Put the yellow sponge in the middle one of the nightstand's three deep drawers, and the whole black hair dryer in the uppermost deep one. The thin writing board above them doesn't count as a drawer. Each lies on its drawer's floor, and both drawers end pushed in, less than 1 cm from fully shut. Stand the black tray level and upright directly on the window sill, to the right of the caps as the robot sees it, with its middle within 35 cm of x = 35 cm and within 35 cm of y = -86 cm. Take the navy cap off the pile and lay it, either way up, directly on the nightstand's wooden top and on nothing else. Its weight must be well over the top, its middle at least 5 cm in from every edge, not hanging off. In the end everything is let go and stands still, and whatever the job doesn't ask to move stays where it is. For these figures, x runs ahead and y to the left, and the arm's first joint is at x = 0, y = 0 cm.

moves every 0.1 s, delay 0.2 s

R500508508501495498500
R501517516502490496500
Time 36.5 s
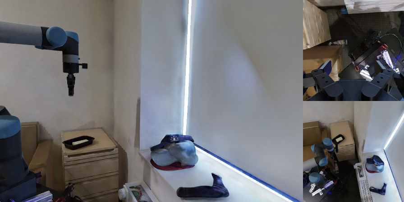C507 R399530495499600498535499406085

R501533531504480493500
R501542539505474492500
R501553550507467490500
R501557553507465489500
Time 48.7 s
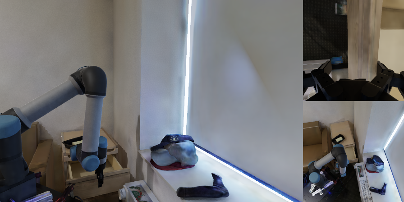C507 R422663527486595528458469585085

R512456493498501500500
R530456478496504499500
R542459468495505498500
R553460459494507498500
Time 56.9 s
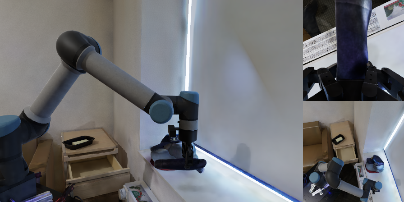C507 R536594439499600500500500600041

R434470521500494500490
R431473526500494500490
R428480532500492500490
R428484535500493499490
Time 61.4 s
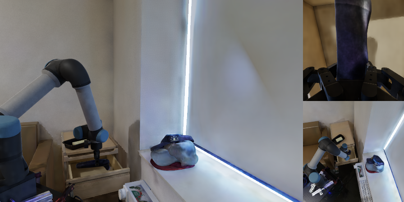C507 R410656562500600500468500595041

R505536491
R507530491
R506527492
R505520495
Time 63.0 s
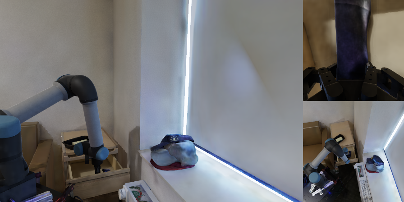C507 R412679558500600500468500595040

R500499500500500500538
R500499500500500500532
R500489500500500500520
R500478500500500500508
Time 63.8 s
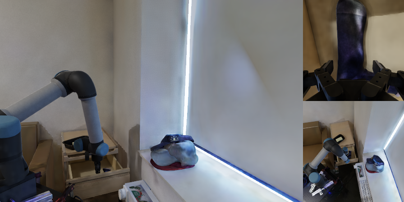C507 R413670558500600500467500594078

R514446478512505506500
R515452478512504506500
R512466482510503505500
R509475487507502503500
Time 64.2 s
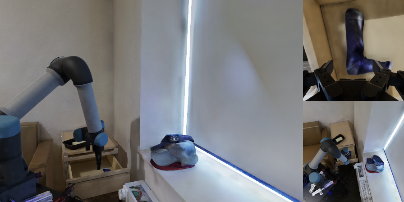C507 R416650552495599511471488595078

R504488494503501501500
R502494497
hold
hold
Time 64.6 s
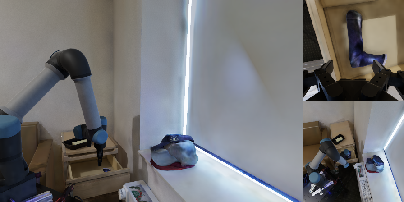C507 R419643548491598519474480594078

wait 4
R505502493502501501460
R511504486504502502460
R519507476506502503460
R523510471507503503460
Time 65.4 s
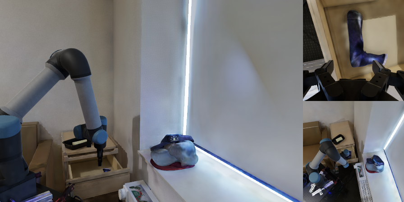C507 R420642547491598520475479594070

R527512465509503504460
R529513462510504505463
R525518467508503505477
R520523473506503504491
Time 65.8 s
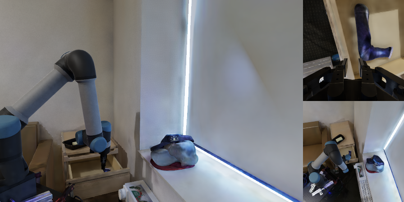C507 R429645536489595530479469593016

R510532485504501503500
R506538491503501502500
R501541498
R500540500
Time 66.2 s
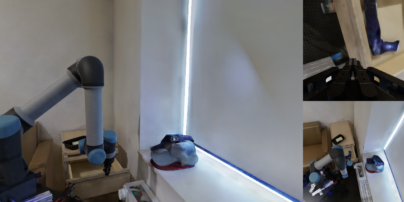C507 R435653528485592537483461590001

R497531506
R494523510
R493512512
R493508512
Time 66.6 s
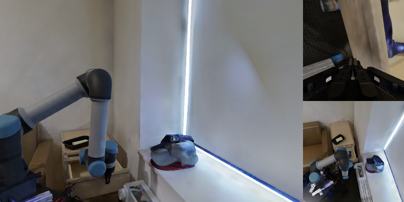C507 R436665528485591538484460590001

R494505511
R493505512
R493504513
R492503515
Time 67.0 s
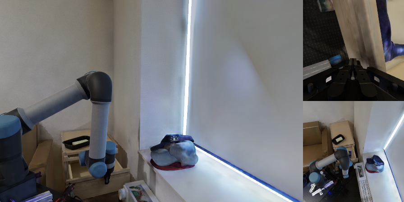C507 R434668532485591538484460590001

R488502521502501501499
R485502527503502501499
R480501536504502502499
R478501541504502502499
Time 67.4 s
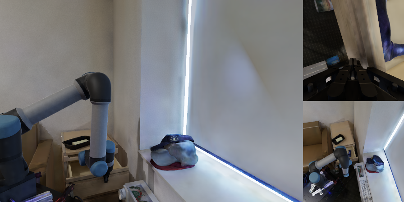C507 R431668538485591539484459590001

R476501545506502503499
R476501546507503502499
R476501547511505503499
R476501546513506504499
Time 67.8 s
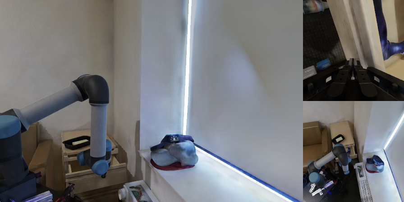C507 R424668552485588545488453588001

R476502546518507505499
R476502546520508505499
R477502544522509505499
R478503542522509506499
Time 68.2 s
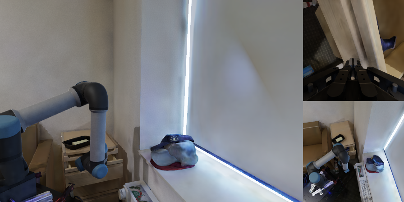C507 R417668566485580558495441581001

R481503534519508505499
R484503528516506504499
R488502519509504502499
R490502515506502502499
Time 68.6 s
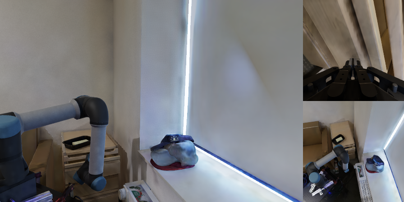C507 R409668582489559580508420560001

R491502512
R492502511
R492502510
R493502509
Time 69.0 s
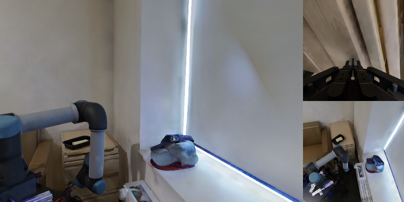C507 R407668588491553584512416554001

R494502506
R496503503
R497503500
R498503500
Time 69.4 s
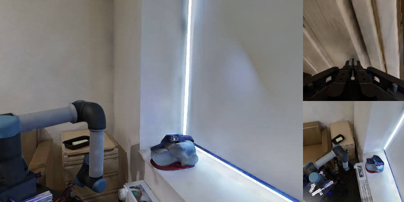C507 R405668591491553584512416553001

R497502500
R497503500
R498502500
hold
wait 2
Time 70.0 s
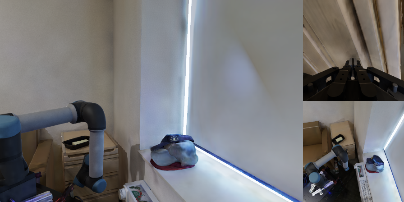C507 R405668591491553584512416554001

R496506492504500500540
R492511485508500500540
R485521474516501501540
R482525470522502501540
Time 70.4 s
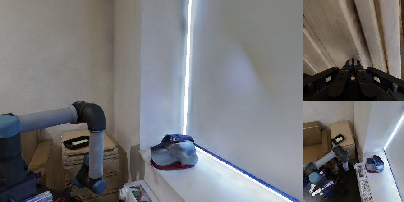C507 R405669590491552585512416553002

R481529471529502501540
R481528476531502501540
R482527482532502501536
R483525484531502502524
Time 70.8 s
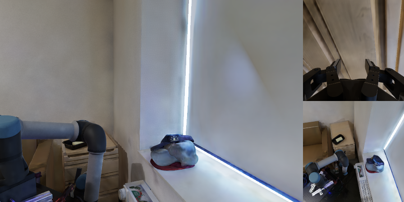C507 R397678580492524597513404525055

R487520489525502501512
R490515491519501501500
R495507496510501500500
R498503498504501500500
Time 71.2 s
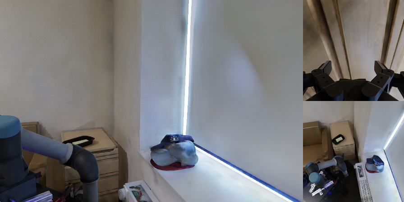C507 R391687575494489599515402490085

hold
hold
R502498500
R502498500
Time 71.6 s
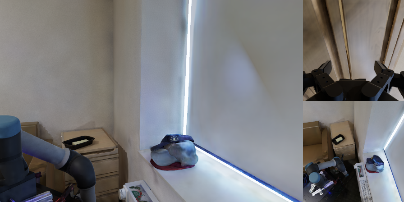C507 R390688574494483598515402484085

R502498500
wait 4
R497499508
R493499516
R489499522
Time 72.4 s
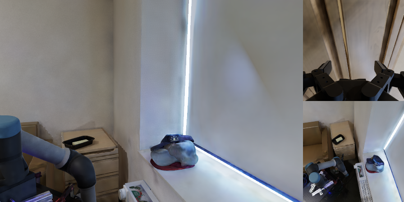C507 R390688574495483598515402484085

R488500523
R489501519
R490502517
R492501512
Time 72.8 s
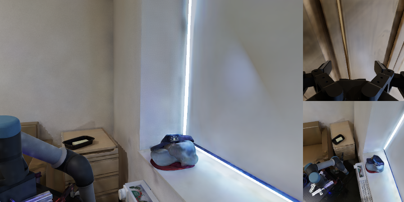C507 R388687581495483598514402484085

R492500510
R494499505
R496497504
R498497502
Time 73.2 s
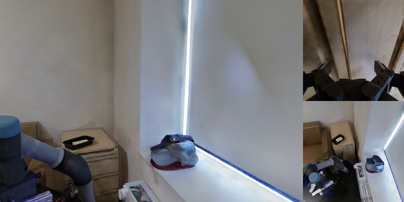C507 R385687586495483598515402484085

R498498501
R498500500
R498500500
hold
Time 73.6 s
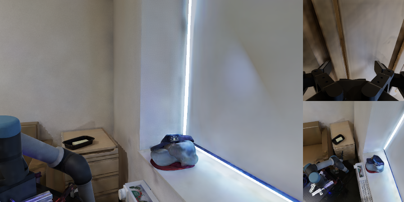C507 R385686587495483598515402484085

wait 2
R499499501
R500497500
R500496500
R500496500
R500497500
R500497500
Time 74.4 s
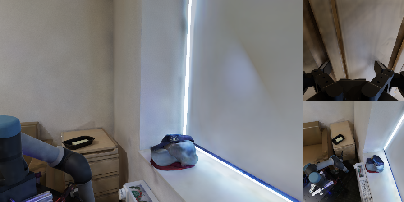C507 R384685587495483598515402484085

R501497499
R502497497
R503497494
R505497491
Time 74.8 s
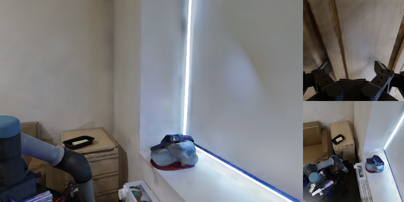C507 R385685586495484599515402485085

R506497488
R507497486
R508497485
R508497484
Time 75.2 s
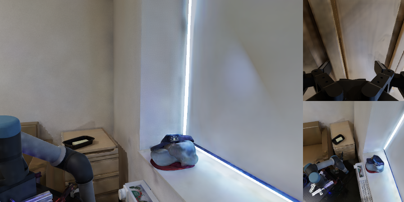C507 R386685583495484599515402485085

R508497485
R507497486
R506497489
R505498491
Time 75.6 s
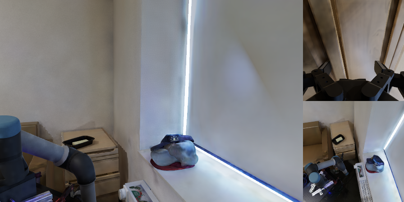C507 R389685578495484599515402485085

R504501494
R503505495
R504507494
R504507491
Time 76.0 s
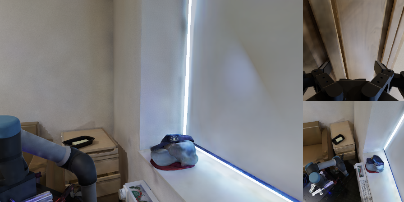C507 R390686575495484599515402485085

R506505489498499500500
R506503487496498500500
R504504493486496497500
R502505500478494494500
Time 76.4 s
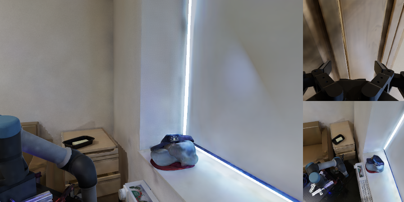C507 R392687572494484599514402485085

R499507508469491491500
R499508510467490491500
R499507509472491493500
R499505507479493494500
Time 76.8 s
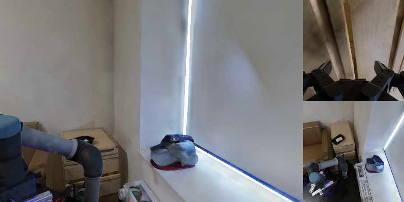C507 R392690572486513598507401515085

R499502504489497497500
R499501501495499499500
hold
hold
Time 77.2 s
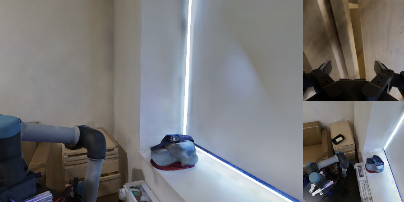C507 R392691575480538591499408538085

hold
hold
R502503502492498497500
R504505505484495494500
R507507509473492489500
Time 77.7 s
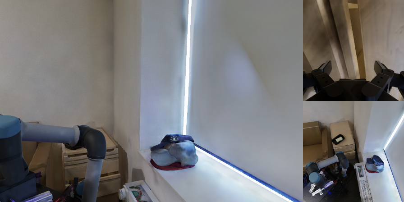C507 R392691575480538590499408539085

R508508511469490487500
R507509510471491488500
R506509509477492490500
R502514506487496495500
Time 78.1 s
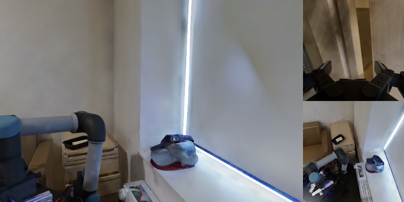C507 R394694577479567571484426565085

R500517504494498497500
R500516501
R501513498
R503507494
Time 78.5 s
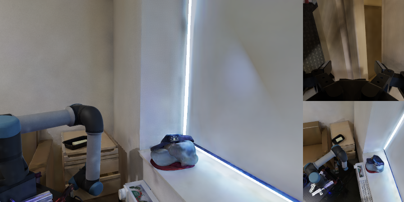C507 R395699579481579558476439575085

R505504491
R506501488
R506501488
R508500484498499499500
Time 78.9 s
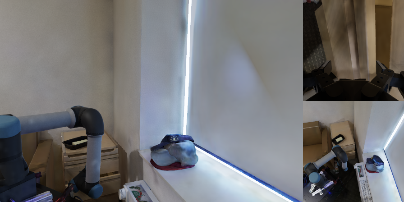C507 R396702577481579558475439575085

R510500480495498498500
R515499471492497497500
R518499466491496496500
R521498460489496496500
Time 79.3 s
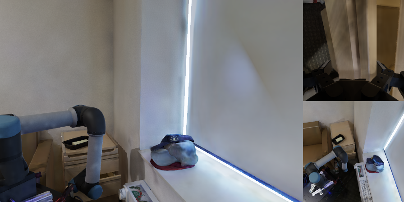C507 R398702573481580556474440576085

R522497460489495496500
R522497459489496496500
R522497460489495495500
R522497462489496495500
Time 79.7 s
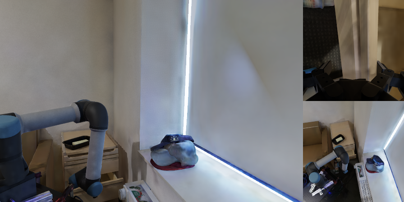C507 R405701560482588545467452581085

R521497464490496496500
R516498472493497497500
R513498478494498498500
R507499489497499499500
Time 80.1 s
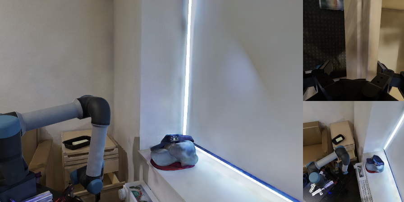C507 R413700545485594531459465585085

R504499494
R502500499
hold
hold
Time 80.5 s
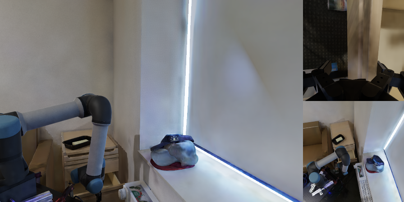C507 R415700541486595528458469585085

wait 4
R499487501500500500493
R498474503500500500493
R495453511499499499494
R491443517
R485432527498497498500
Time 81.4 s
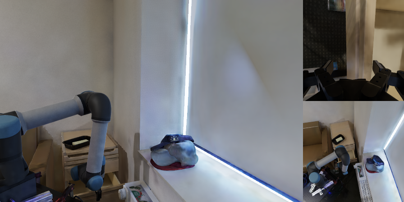C507 R415694542486595528458469585078

R481430532497497498500
R479427537497496498500
R479427536497496498500
R478428537497496498500
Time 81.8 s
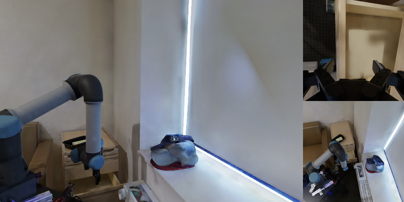C507 R410671551487596524455473585078

R477429537497496497500
R474431542497495497500
R472434544496495497500
R467440549496494497500
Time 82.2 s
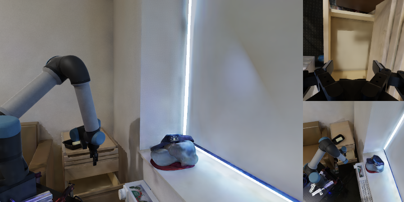C507 R403645563489597519450478584078

R464444552496494496500
R459453557495493496500
R456458559494493495500
R452468561494492495500
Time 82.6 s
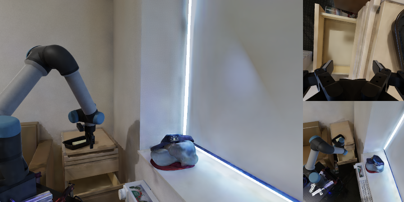C507 R394627578491599514444483581078

R449474562494492495500
R451482558495493496500
R455484553495494497500
R466489538496495498500
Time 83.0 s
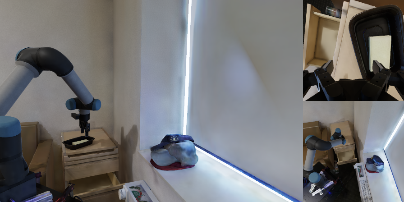C507 R376613602497600505435494576078

R475492529497496498500
R486498513
R492500506
R496502500
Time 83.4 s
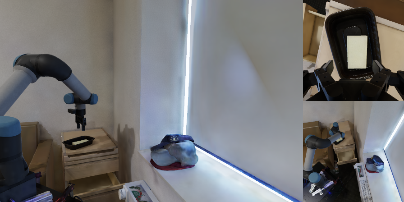C507 R366609614499600500431500572078

R496501501
R496501501
R497501501
hold
hold
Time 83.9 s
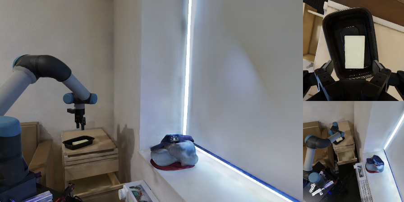C507 R364609616500600500431500572078

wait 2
R500512501
R500524502
R500539503
R499545503
R499543502
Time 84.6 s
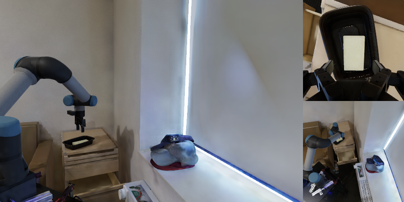C507 R364614616500600500431500572078

R499536501
R500528500
R500526500
R500522500
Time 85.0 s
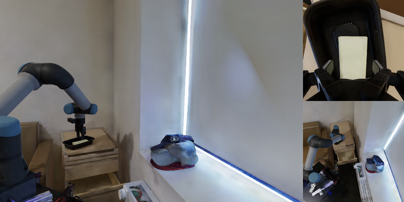C507 R364628617500600500430500572078

R500521501
R500513501
R500506501
hold
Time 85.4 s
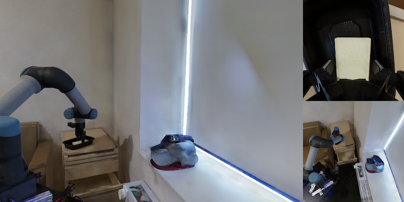C507 R364636617500600500431500572078

hold
R500499500500500500460
R500499500500500500460
R500500500500500500460
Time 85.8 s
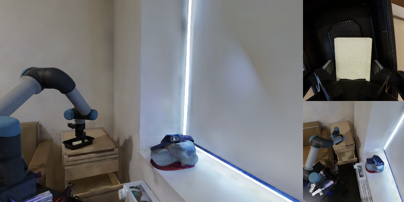C507 R364637617500600500431500572078

R500500500500500500460
R500499500500500500460
R500499500500500500460
R500500500500500500460
